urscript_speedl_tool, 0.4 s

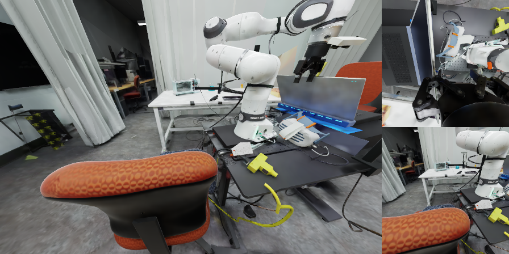R 589 93 611, -1 100 1, -97 0 -25, 87. Camera 364, -2 48 88, 100 5 0

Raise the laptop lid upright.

speedl(in_tool([0.000, -0.109, -0.060, 0.00, 0.00, 0.00]), a=5)
rq_move(1)
